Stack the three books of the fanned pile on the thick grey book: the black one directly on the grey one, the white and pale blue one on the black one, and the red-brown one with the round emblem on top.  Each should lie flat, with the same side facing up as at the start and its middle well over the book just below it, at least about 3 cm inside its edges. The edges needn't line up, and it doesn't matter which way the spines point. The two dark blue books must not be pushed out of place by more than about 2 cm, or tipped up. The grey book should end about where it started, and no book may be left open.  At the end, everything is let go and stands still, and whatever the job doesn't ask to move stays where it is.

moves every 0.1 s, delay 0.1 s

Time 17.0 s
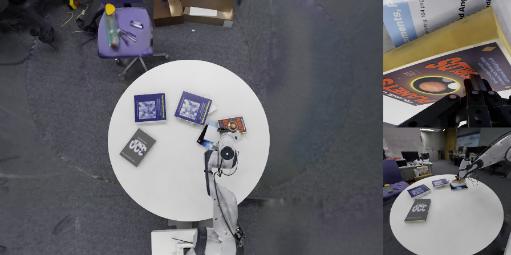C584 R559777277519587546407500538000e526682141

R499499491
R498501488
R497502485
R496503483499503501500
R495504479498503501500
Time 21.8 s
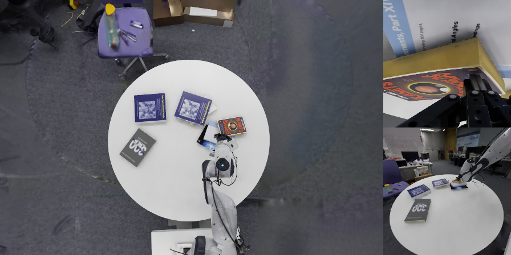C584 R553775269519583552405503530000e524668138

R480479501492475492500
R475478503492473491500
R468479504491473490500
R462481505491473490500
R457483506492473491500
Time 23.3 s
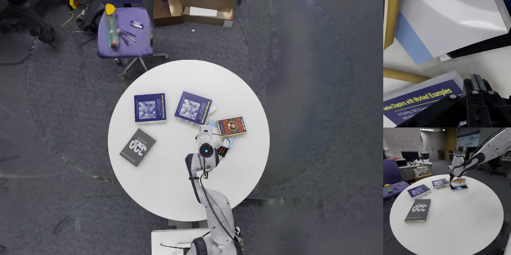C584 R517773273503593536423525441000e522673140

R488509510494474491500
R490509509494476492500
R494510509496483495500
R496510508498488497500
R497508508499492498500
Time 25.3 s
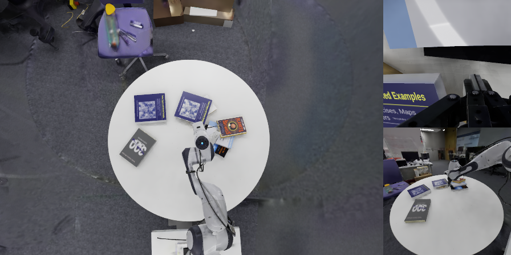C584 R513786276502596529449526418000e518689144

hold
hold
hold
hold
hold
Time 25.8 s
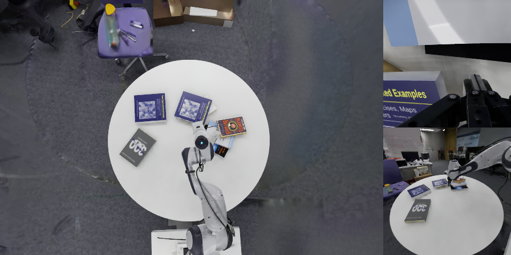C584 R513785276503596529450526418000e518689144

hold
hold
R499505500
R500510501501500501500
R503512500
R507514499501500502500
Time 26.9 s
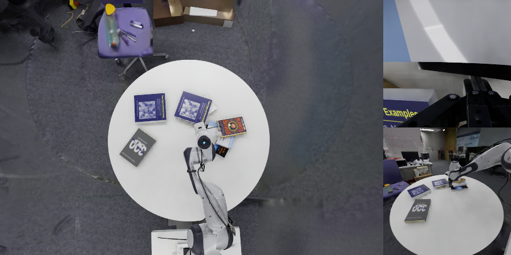C584 R516789274502597526451523416000e519691144

R513500481492493499500
R515500477490492499500
R516499473490491499500
R516499471489490499500
R516498468488489499500
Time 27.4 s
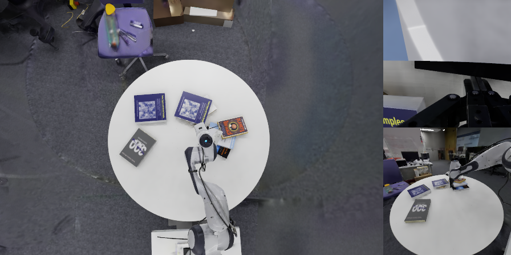C584 R518790269501598518460517410000e520690143

R516498465488488499500
R515497464487487500500
R516496463489486500500
R517496463490486500500
R518496463492487500500
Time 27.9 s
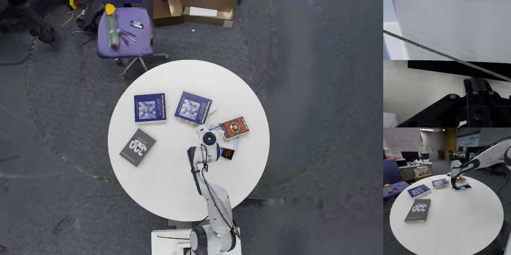C584 R521790260500600506475505403000e522688143

R518495462494487500500
R519495461496487499500
R520494461497486499500
R521494462499486499500
R522494464500485498500
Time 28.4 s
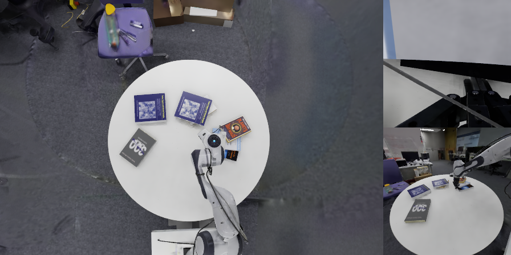C584 R526791251498600499490499401000e528682140

R523494465501485498500
R523494465501485497500
R524494466501485497500
R524494467501485498500
R524493469502485498500
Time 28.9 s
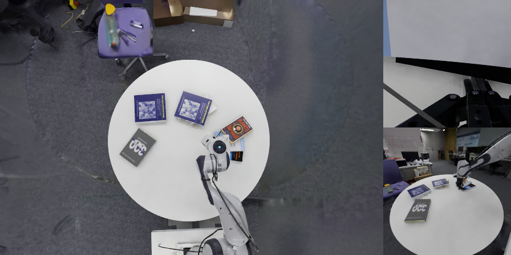C584 R532791242497600498506498400000e535674136

R525493470502485498500
R523493473502486498500
R521492476502488498500
R517492480502490497500
R514492484503491497500
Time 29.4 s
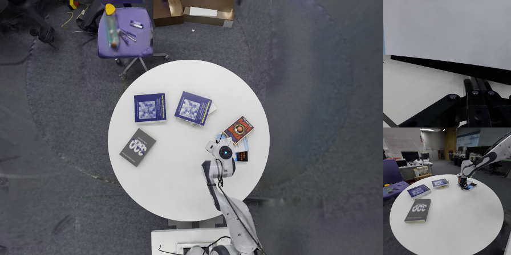C584 R539791235497600497521498402000e541669132

R512492486503492497500
R511493488503493498500
R503483487502494498500
R495474487502496498500
R495452490504497497500
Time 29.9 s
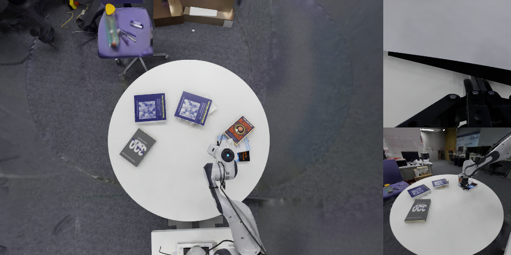C584 R542790231497600497527498404000e542665129

R497434492505498496500
R512437497506499496500
R525448499507500495500
R534463500506501496500
R525480497504500498500
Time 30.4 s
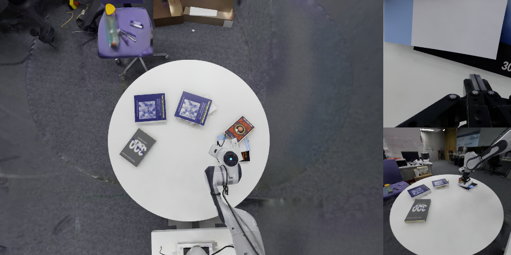C584 R546772234502600504528503404000e542656124

R526489502504500499500
R529492508505499499500
R536492515506499498500
R529493515506499499500
R531496519506500499500
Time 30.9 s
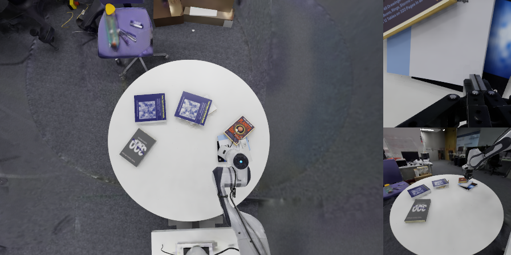C584 R559768235505600507527505404000e544655122

R533500522506500499500
R539502525506500499500
R530503522506500500500
R532504523506500500500
R534504524507500499500
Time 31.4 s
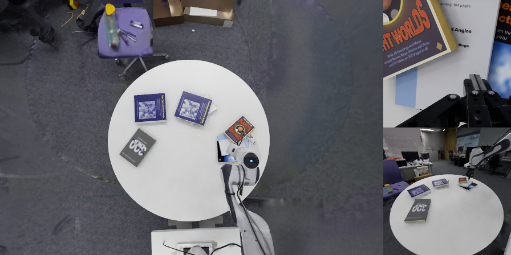C584 R572767239507599511527508404000e547659123

R540503526507500498500
R533502523507500499500
R535504524507500498500
R536505525508500498500
R540506527509500498500
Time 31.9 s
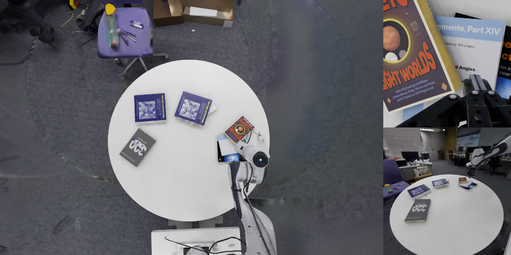C584 R585767244509598515526512404000e550666125

R533505524508500498500
R530507523508500498500
R526507522508500497500
R523507521508500497500
R521506519507500497500
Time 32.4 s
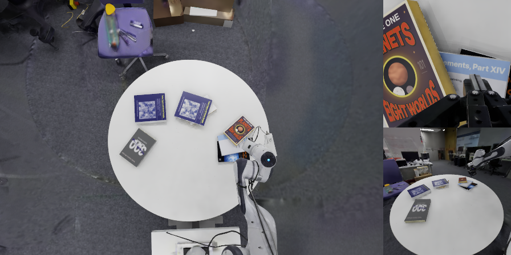C584 R597769249511597521526518405000e552674126

R517505517507500497500
R515504515506500497500
R513503514506500497500
R512502513505500497500
R512502513505500497500
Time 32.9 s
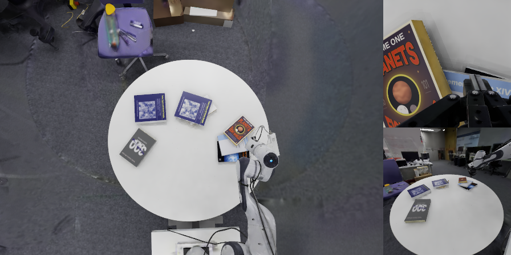C584 R602770251513596526526522406000e552679127

R512502512505500497500
R509502511504500498500
R507502510504500498500
R504501509503500498500
R503501508503500498500
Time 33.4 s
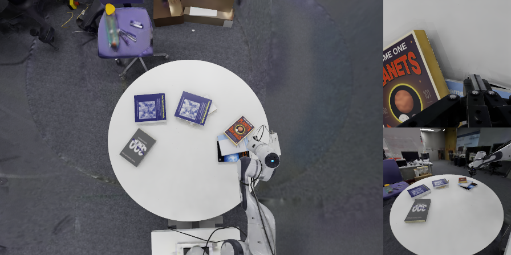C584 R605771253514595527525523406000e552681128

R502500508503500498500
R502500507503500498500
R503501505
R503501503
R502501501
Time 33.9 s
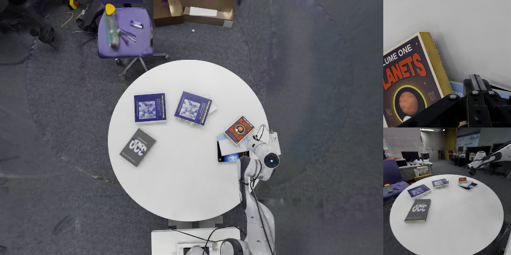C584 R605771254515594530526525407000e552682128

hold
hold
hold
hold
R500503502499498499520
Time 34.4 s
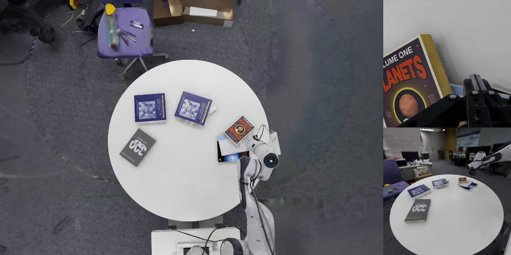C584 R605771255516594530527525407000e552683128

R501506504499495498520
R502515507499488496517
R503524509498481493508
R503532509498476492500
R503537509499475491500
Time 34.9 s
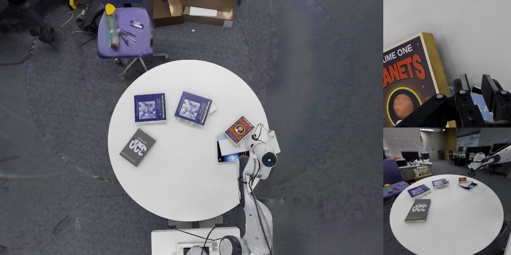C584 R606775256517594530537522410020e551687129

R502533508499478493500
R502527506500482494500
R501520504500488497500
R500515503499492499500
R497511501498495500500
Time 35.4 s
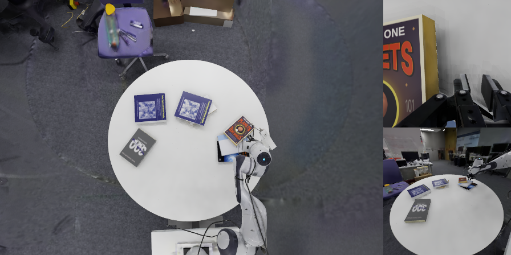C584 R606786257518593532557517420020e550697131

R494509499498496501500
R490506495497497502500
R489503493496497503500
R489501490495498504500
R487501488493498504500
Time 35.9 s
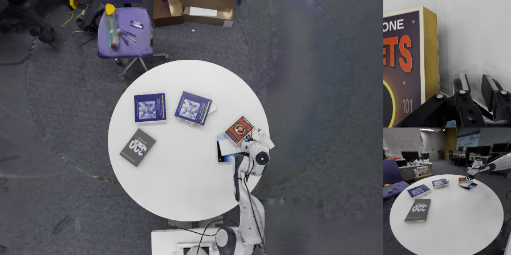C584 R605789257518593532558516421020e549700131

R485501486493499505500
R483499485492500506500
R481499482492501507500
R478499481491502508500
R476500478491503508500
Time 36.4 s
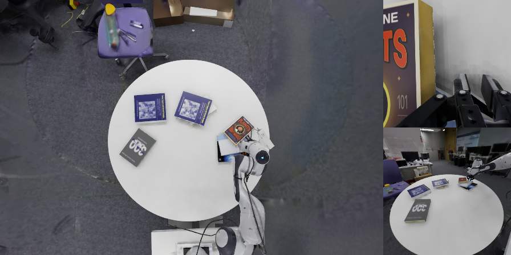C584 R604790255516595528558514419020e549699131

R474500476490504509500
R472500473489505510500
R471501470488505511500
R470501469488505511500
R469501467488506511500
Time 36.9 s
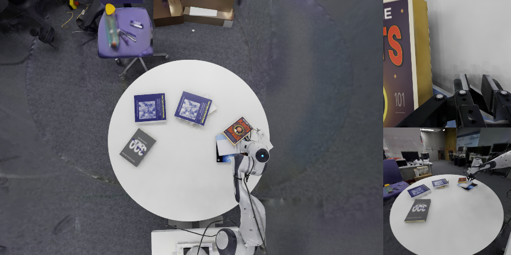C584 R601789252514597521552511416020e549696131

R467501466487507511500
R465501464487507512500
R463501463486507512500
R462501463486507512500
R461501463487508511500
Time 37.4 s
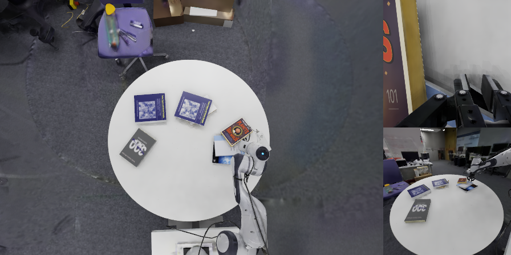C584 R596789246508599511544506411020e549691131

R460501463488508510500
R460500463491508508500
R459500462492508507500
R459499461494508507500
R459499461495508506500
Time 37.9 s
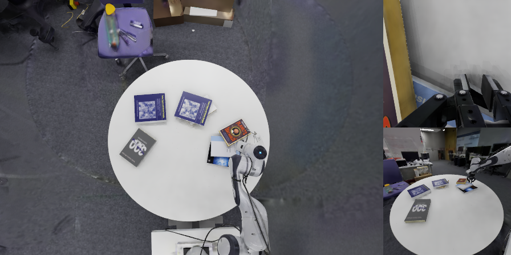C584 R588790240504600503535502406020e550685130

R460499461496507505500
R462499462496507505500
R466498465496505505500
R469498468496505504500
R471498470497504504500
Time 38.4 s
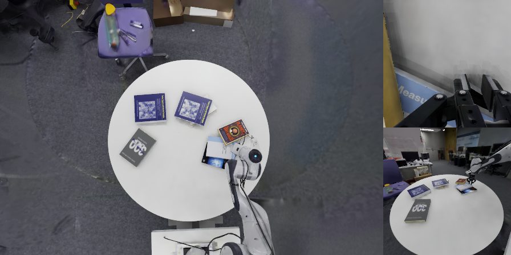C584 R581790234503600502527501404020e551676127

R473499473497504504500
R474498474497503504500
R475498475497503504500
R475498476497503504500
R476498477498503504500
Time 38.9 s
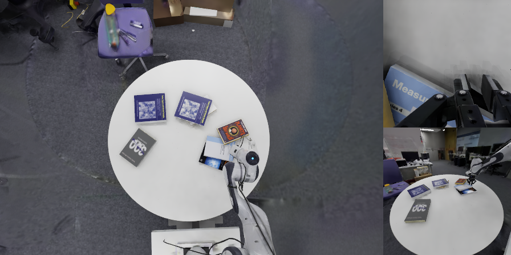C584 R577790231503600501523501403020e551672126

R478498479498502504500
R481498481498502504500
R482498482498501504500
R483498483498501504500
R484498484498501504500
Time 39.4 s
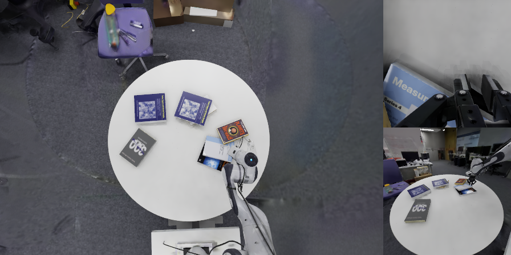C584 R575790230503600502521501402020e551670125

R484498484498501504500
R485498485498500503500
R488499487498499502500
R490500490
R493502494
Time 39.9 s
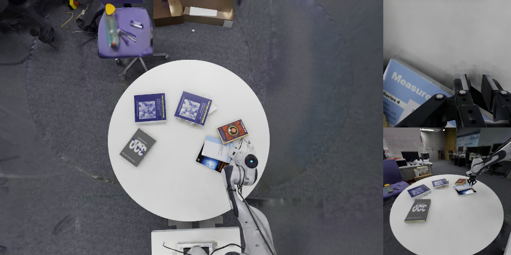C584 R573789227500600501520501402020e551667124

R496503497
R498504500
R500504501
R500504501
R500504501
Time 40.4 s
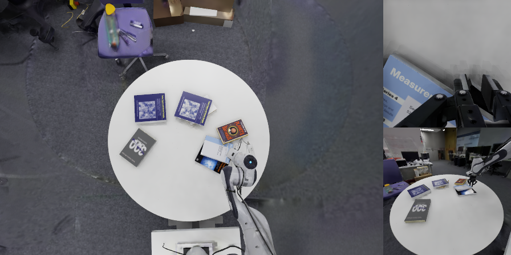C584 R571789225500600500520500402020e551665123

R500504501
R500504501
R500504501
R500504501
R500504501
R500504501
R508499503
R516494505
R521483506
R525471508
R524456509500500500540
R522446509500499499540
R521434508500499499540
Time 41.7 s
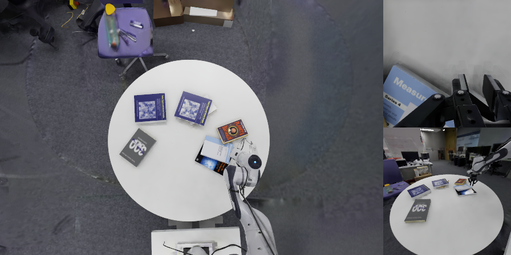C584 R575785226498600500519500402027e552665122

R520424506500499499540
R516438503499499499540
R513455501499499498537
R509474499499498498527
R507485499499498499518
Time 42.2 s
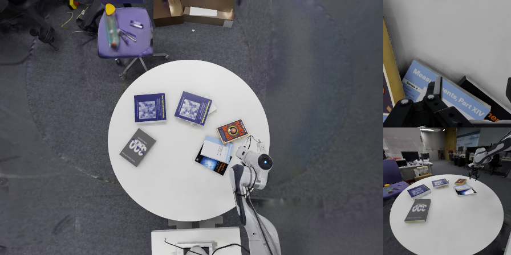C584 R579768228498600500519500402073e551659120

R507489499499499499509
R507489500
R507488500
R506489501
R504492500
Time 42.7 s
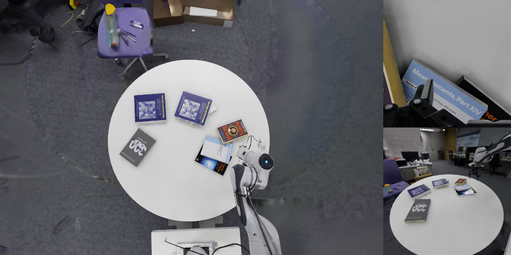C584 R580766228499600499520500402087e551659120

R502496500
R501499499
hold
R500502499
hold
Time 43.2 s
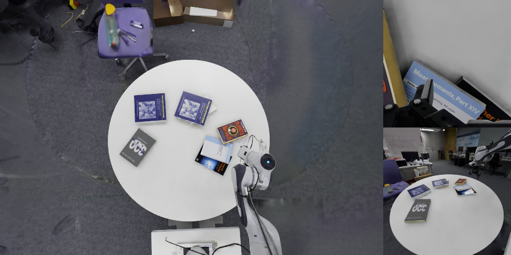C584 R581764228499600499520499402087e550658120

hold
R499501500
R499501501
R498501501e500500500
R497502501501503502500e501500500
R494504502502507505500e501501500
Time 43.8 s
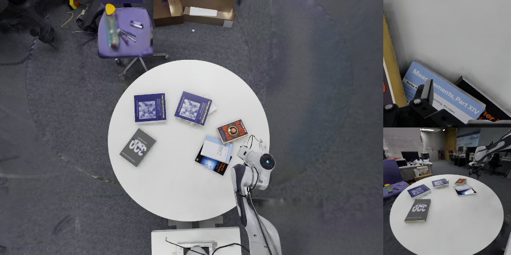C584 R581764228499600499520499402087e550658120

R491506504503513508500e502503500
R488508506503518510500e503505501
R485509510504524513500e503507502
R482510514504529515500e503509503
R482512518504534518500e504511504
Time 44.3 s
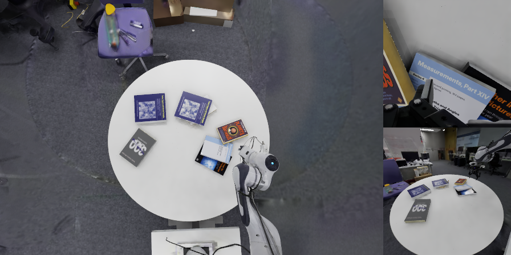C584 R576765228486599502504503400087e550659120

R482513521503538520500e505514504
R483513524502541522500e506516505
R486511527501544523500e506518506
R490509530499546525500e506519506
R494507532498548527500e505520507
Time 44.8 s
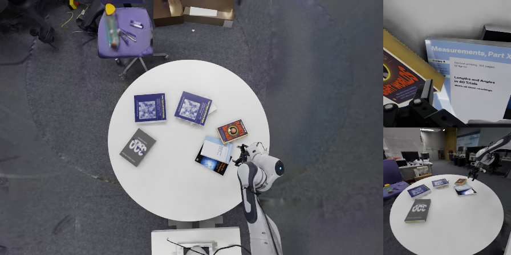C584 R569767234463592517458499409087e551661120

R499505535497549529500e505521507
R504505536496550530500e505523507
R509504536495550532500e505524507
R515504535493549533500e505524507
R520505534493548534500e505524507
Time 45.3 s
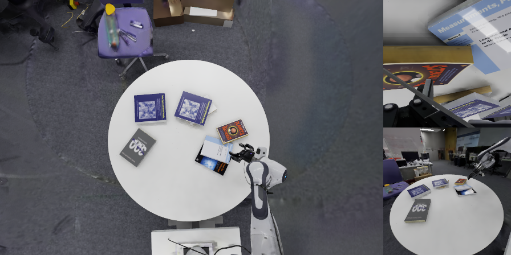C584 R568766244448574542419472449087e553665121

R525505532492547534500e505524507
R529507530492546535500e504524507
R532508526492544535500e504523507
R534509523492542535500e503523506
R535511520493540534500e503522506
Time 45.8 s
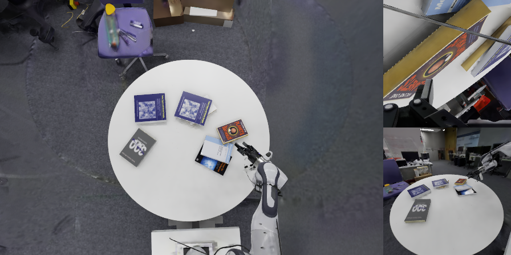C584 R577765253451555567425434499087e554670123

R534512517493537533500e503522506
R533513514494533532500e502521505
R531514511494530530500e502520505
R530515509495527527500e502519505
R526515507496523524500e502518504
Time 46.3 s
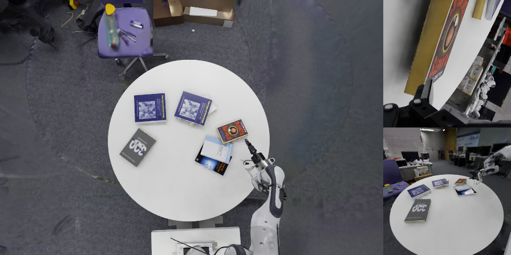C584 R589765257465542584461412527087e555673123

R522515505496519520500e501517504
R517514504497515516500e501515504
R512513504497511512500e500513504
R507512504497507508500e500512504
R503512504497505506500
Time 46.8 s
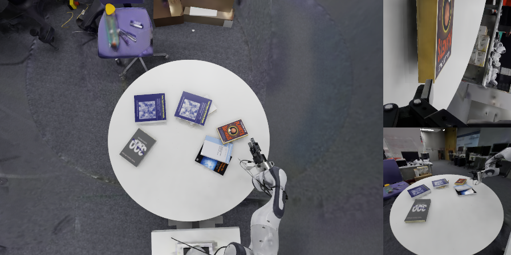C584 R596766257474537589485407534087e555675124

R502512504497503505500
R501512503497503504500
R502512503498502504500
R501511502498502503500
R501508502
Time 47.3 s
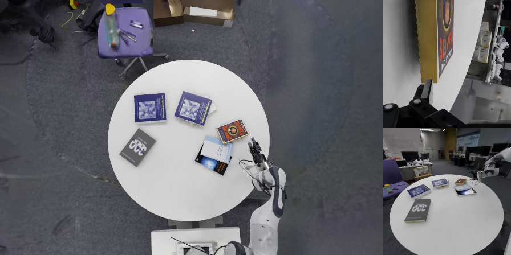C584 R597768258475537589489407535087e555676124

R501504501
hold
R499498501
R499498500
R498499499
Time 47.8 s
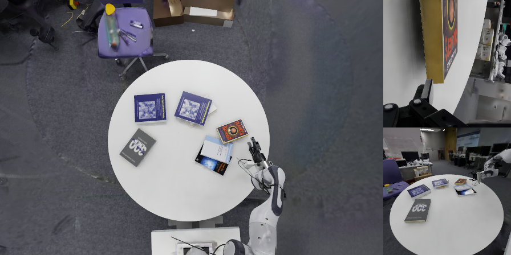C584 R597770259476537590491407536087e555679125

R499500498
R499500498
R500500498
R500500498
R500500498
R500500498
R499509498499500500500
R498518499
R496526503497499499500
R496531507497499498500
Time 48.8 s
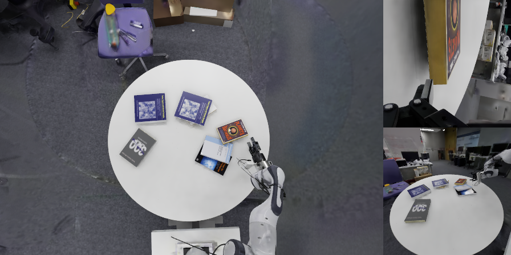C584 R597772258475538589491408537087e555680125

R496526515497500498500
R496520521497500498500
R496512524
R497507524
R498504523
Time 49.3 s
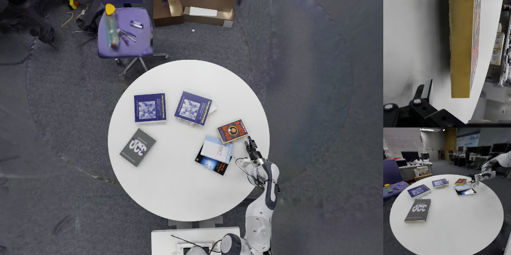C584 R594779261475542587490409541087e554687127

R499504521
R499504519
R499504519
R498503518
R497503519
